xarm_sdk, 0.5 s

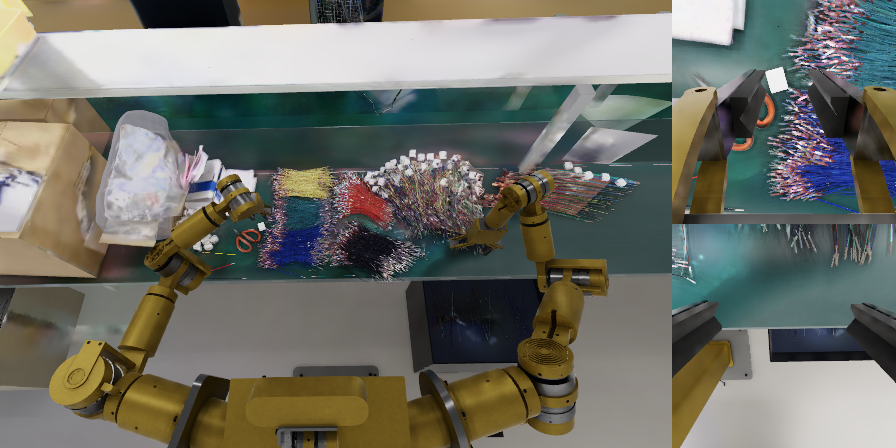R 438 -472 106, 2 -1 -100, -4 -100 1, 91. L 597 247 107, 27 2 -96, 7 -100 -1, 34. Camera -14 -48 1226, 46 2 -89, -1 -100 -2
right.set_servo_cartesian([437.7, -472.2, 105.9, 179.6, -1.1, -2.1])
right.set_gripper_position(850)
left.set_servo_cartesian([597.1, 246.9, 107.1, -179.6, -15.5, 3.7])
left.set_gripper_position(321)

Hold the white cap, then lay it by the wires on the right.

right.set_servo_cartesian([436.5, -470.4, 105.0, 179.5, -1.1, -2.1])
left.set_servo_cartesian([594.4, 252.2, 72.3, -179.9, -15.4, 16.2])
left.set_gripper_position(313)
